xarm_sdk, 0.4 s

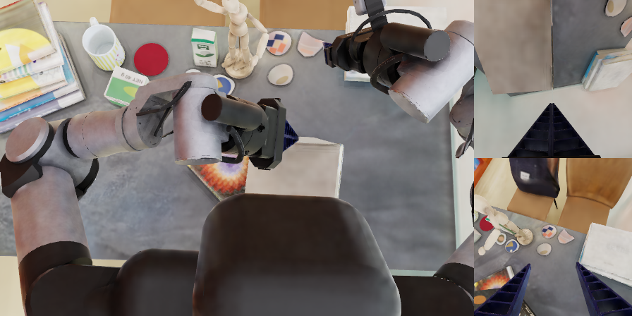R 474 -163 299, 56 28 -78, 36 -93 -7, 65. L 298 -83 242, 10 -54 -83, 99 -5 15, 2. Camera 116 18 1059, 17 1 -99, 4 -100 0
right.set_servo_cartesian([474.3, -163.0, 298.7, -174.7, -38.6, 18.0])
right.set_gripper_position(536)
left.set_servo_cartesian([297.8, -82.9, 241.7, 169.5, 32.2, 81.6])
left.set_gripper_position(18)

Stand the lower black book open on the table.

right.set_servo_cartesian([465.6, -154.8, 297.5, -175.2, -36.6, 17.9])
left.set_servo_cartesian([312.7, -10.4, 243.4, 173.1, 46.5, 87.5])
left.set_gripper_position(0)
